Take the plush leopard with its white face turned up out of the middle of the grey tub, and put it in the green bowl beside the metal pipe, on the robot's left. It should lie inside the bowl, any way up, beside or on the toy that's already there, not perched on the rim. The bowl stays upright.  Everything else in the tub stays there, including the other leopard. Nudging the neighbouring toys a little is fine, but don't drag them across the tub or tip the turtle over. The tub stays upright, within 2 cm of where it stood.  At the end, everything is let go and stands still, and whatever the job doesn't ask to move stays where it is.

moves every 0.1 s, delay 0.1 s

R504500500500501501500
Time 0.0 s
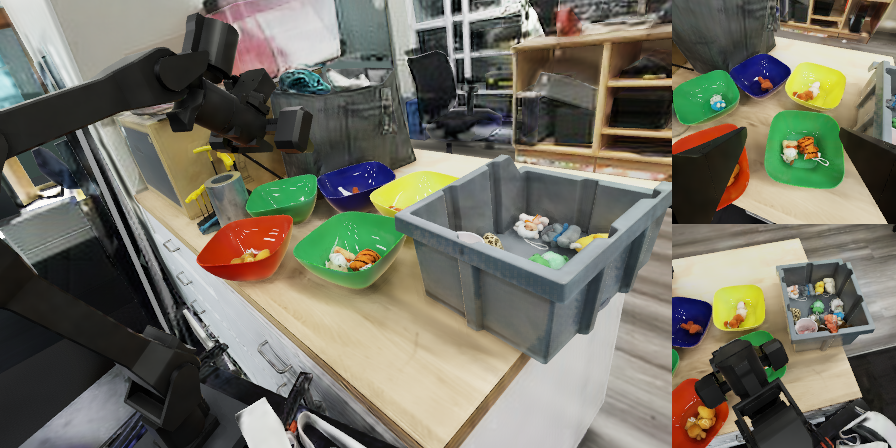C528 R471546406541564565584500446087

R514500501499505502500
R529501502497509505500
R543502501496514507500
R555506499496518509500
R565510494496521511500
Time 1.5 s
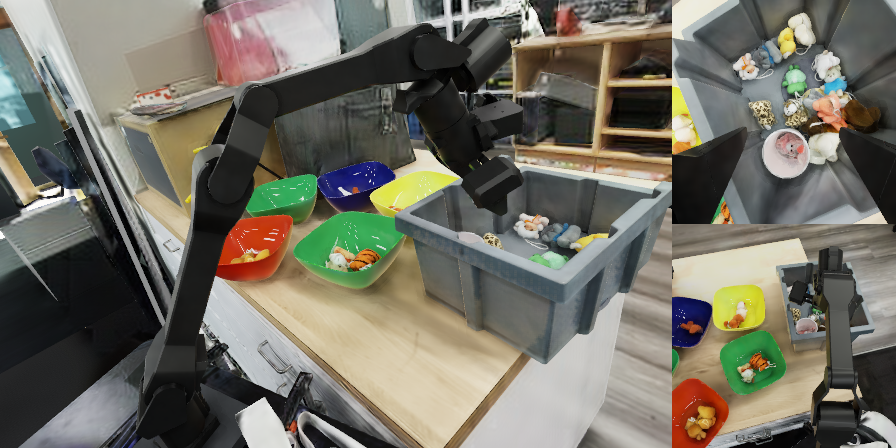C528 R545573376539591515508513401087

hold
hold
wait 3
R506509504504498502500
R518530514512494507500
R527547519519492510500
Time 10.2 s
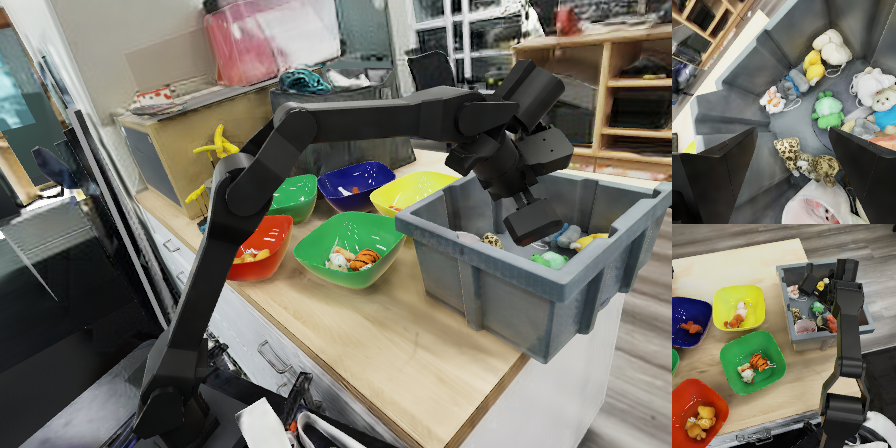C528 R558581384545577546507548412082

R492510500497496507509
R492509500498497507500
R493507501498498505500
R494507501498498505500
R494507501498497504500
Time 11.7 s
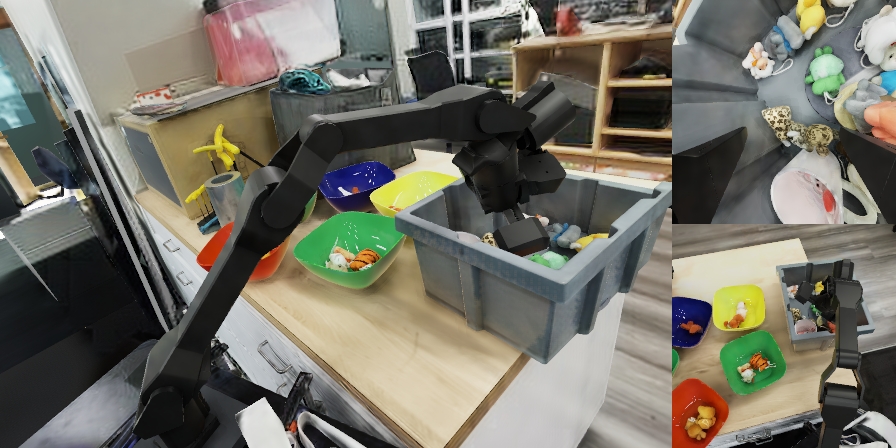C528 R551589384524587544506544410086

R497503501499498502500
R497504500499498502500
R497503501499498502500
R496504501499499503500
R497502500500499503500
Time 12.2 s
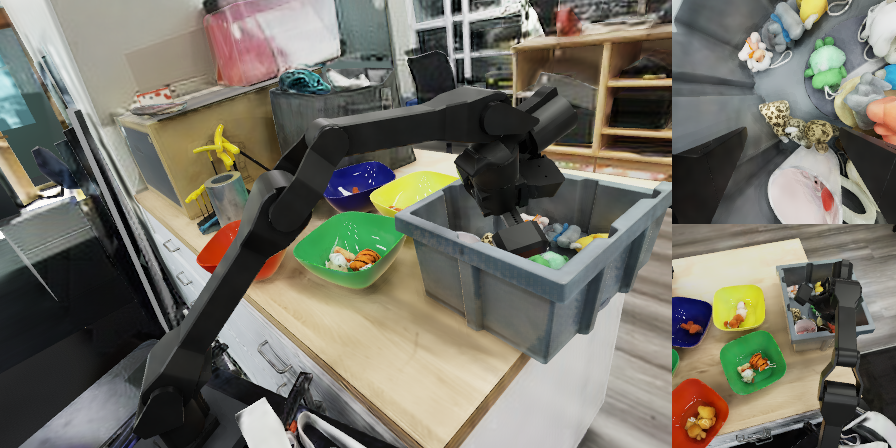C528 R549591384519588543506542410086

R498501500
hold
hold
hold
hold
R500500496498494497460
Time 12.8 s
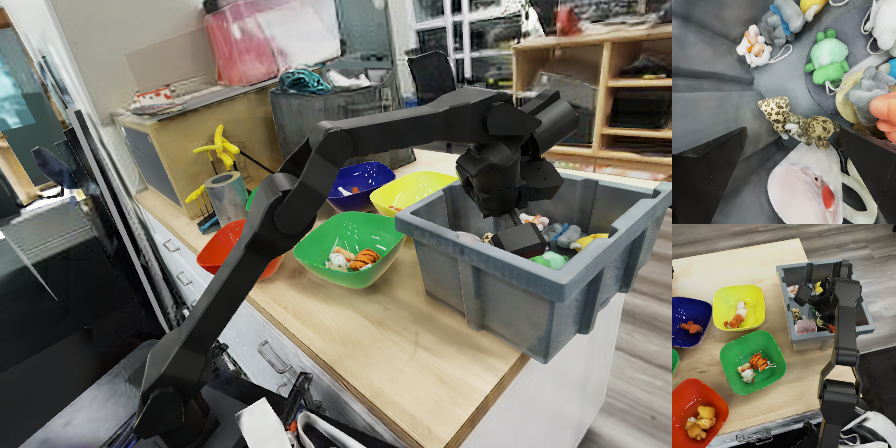C528 R549592384517588543506543410086

R500502493496487494460
R500501491496483492460
R499501491496483492460
R498503491494483493472
R498503491493484493484
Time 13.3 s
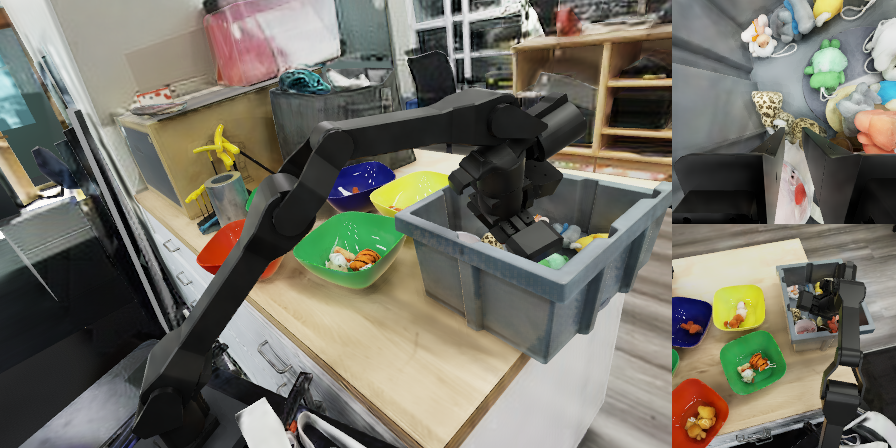C528 R548592380516590541537533414000

R498504492494484494500
R497505493495483494500
R496507493497485497500
R495511493497487499500
R495512495497492501500
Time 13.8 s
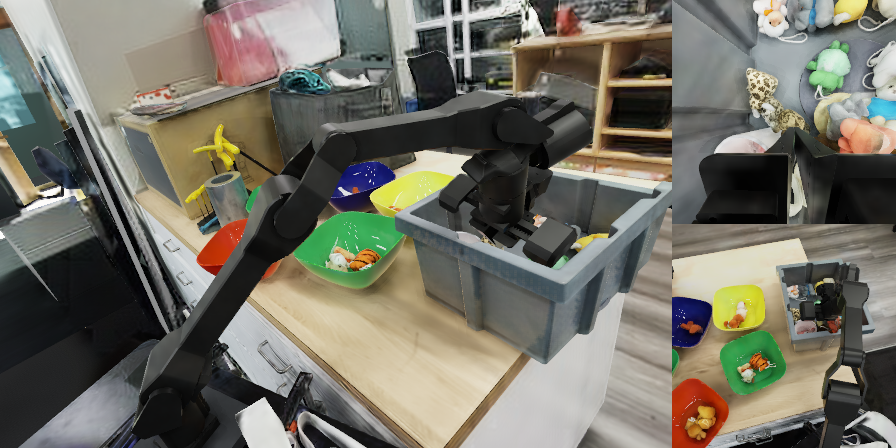C528 R547595376511591539559526423000

R495512496497496502500
R495511497498497503500
R496510498499497502500
R498510499500497501500
R499509500500497501500
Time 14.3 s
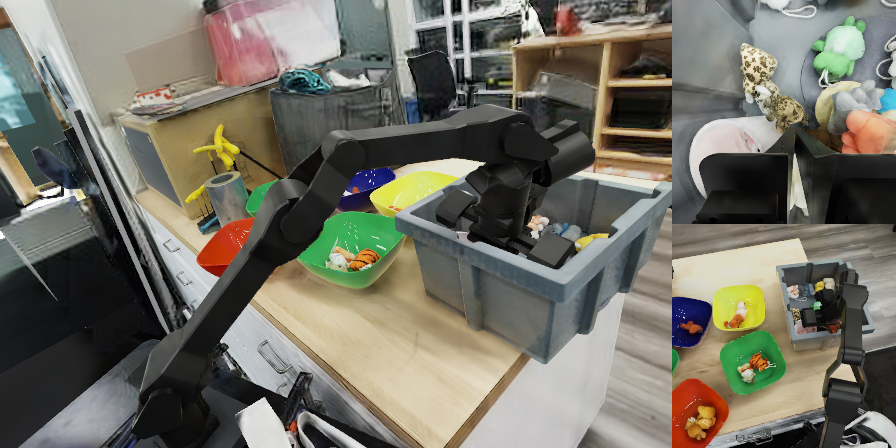C528 R545600375506593538563526427000

R499505500
R499505499500498502500
R499506500501497502500
R500505500501497502500
R500504501501496500500
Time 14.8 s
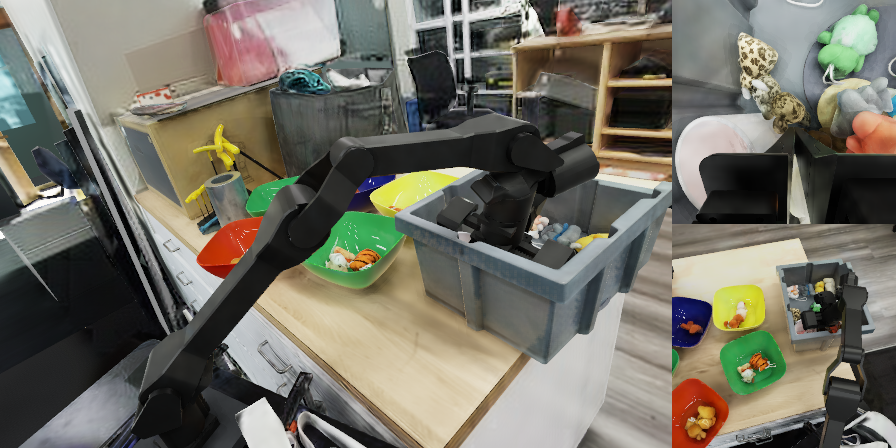C528 R544603375502592539566528430000

R501502501501494498500
R502501502501494497500
R503501502501496497500
R504500502501497497500
R503501502501497497500
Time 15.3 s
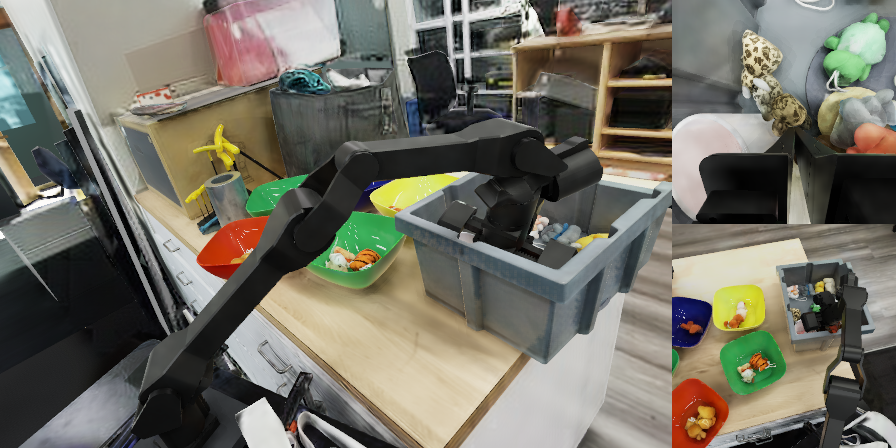C528 R545604376503591540572526436000

R503501502500498498500
R503501503500498498500
R504501503501499498500
R503501503501499498500
R503501502497497496500
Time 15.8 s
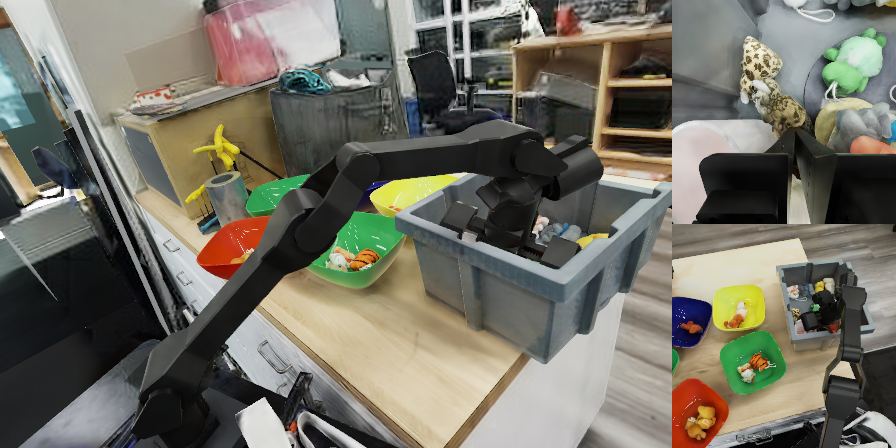C528 R547604377505591542575524438000

R502501502493494494500
R502500502492492493500
R503500502492492493500
R502500501495496496500
hold
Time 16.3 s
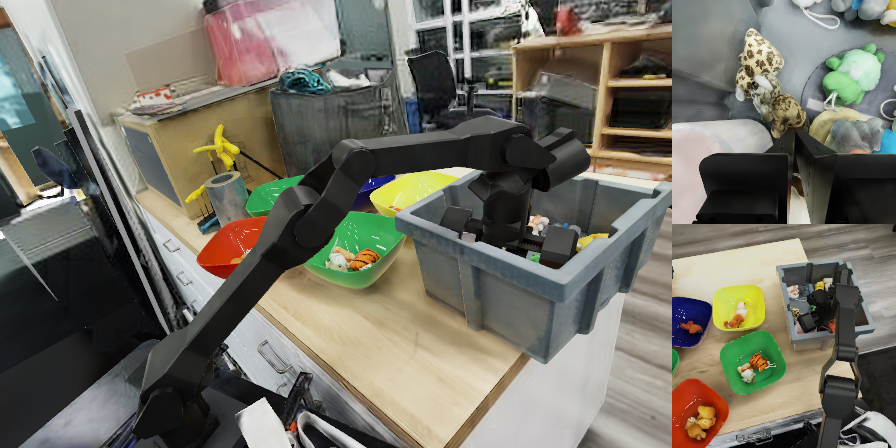C528 R548605378510594532583509446000

hold
hold
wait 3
R501501500504500501500
R503501502508500502500
R504500502510501502500
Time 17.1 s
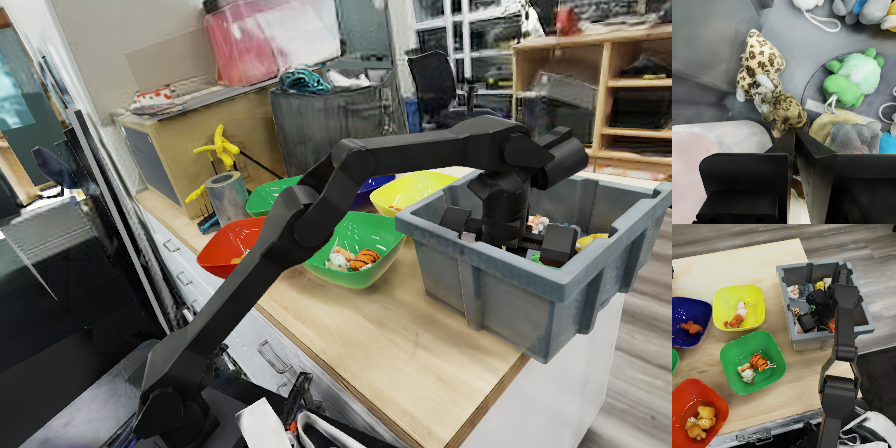C528 R549604378510593537583513445000

R503500502506500501500
R502500502502497498500
R503500503500494496500
R504501503500493495500
R503500501500496496500
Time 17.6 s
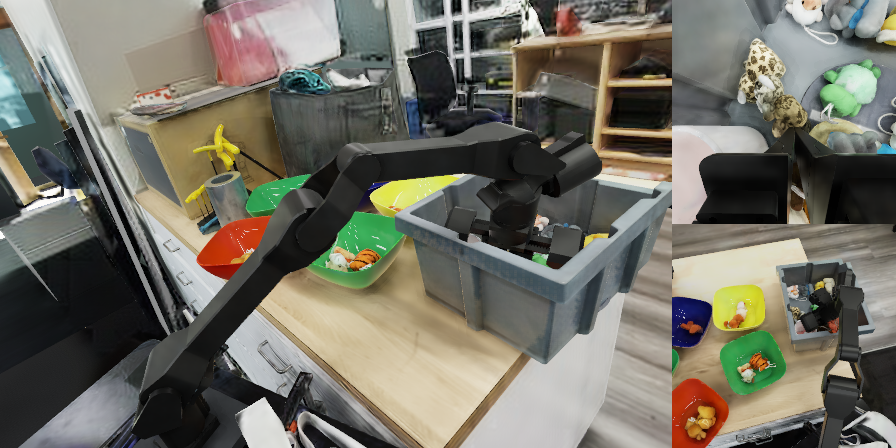C528 R551604379511590542586513451000

R502501501
R503501502500502500500
R504499503
R502500502
hold
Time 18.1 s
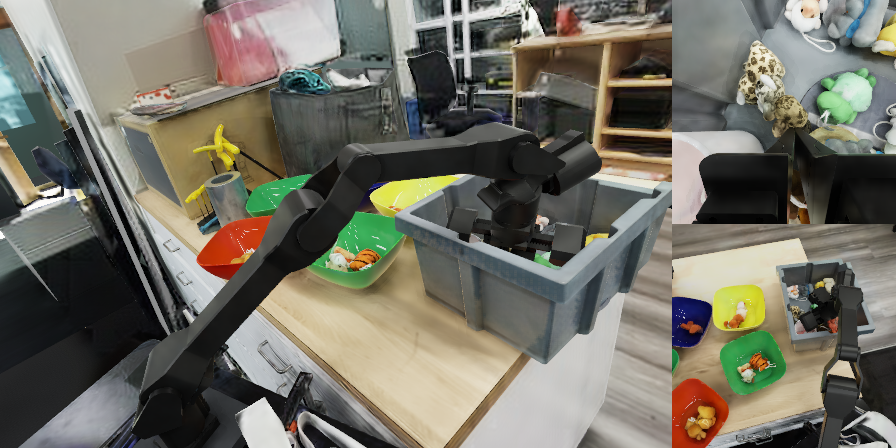C528 R552604380513590542586512450000

hold
hold
R500494498501500498500
R499489495501501496500
R503479500501503489500
R506472506501504484500
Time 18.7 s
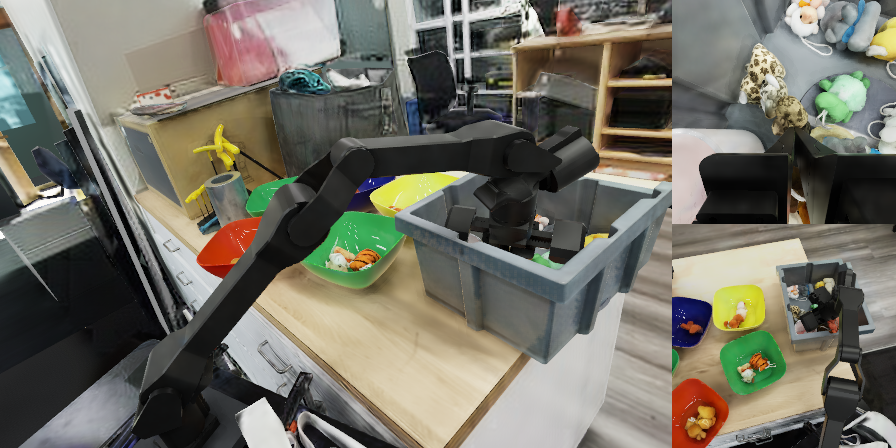C528 R553599380522588543586503449000

R506481507503508492514
R503494503505511502514
R502500500505514507512
R502501500505514507500
R502499501505513507500
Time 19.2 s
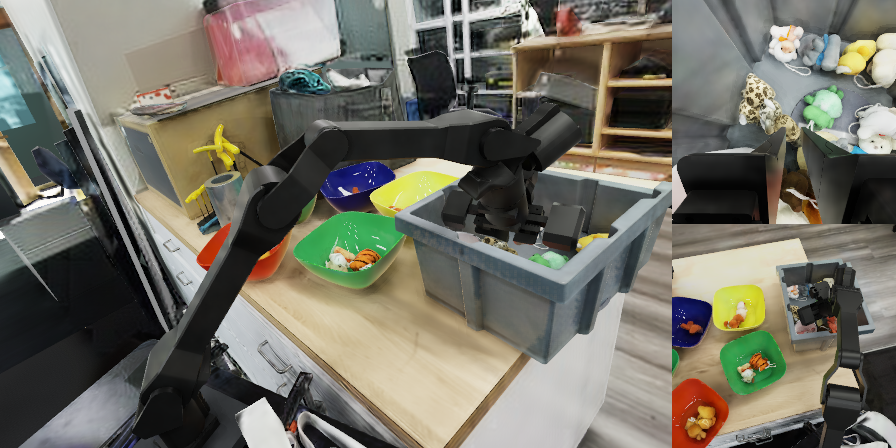C528 R554595381529586543573509432014

R502500500505513507500
R503500501505514508516
R502499501505515508516
R502499501505515508507
R502500501506515508500
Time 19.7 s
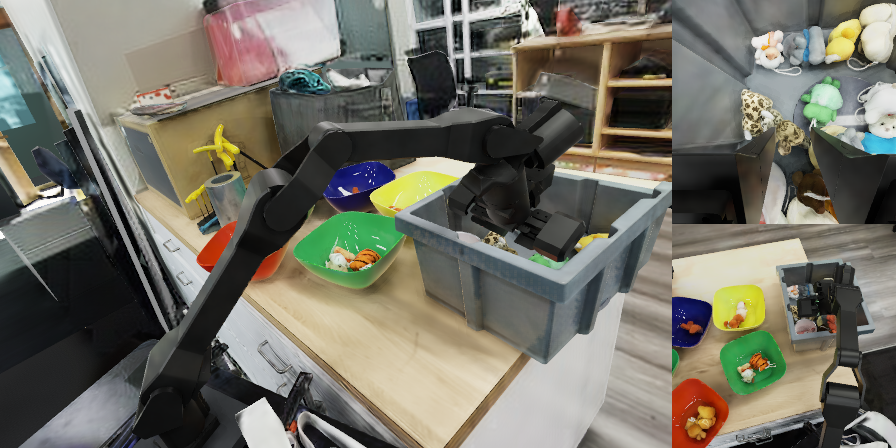C528 R555595382529586542554522419031

R503500501506515508500
R503500500505515508500
R502499501505514508515
R502499501506514508515
R502500501506515508507
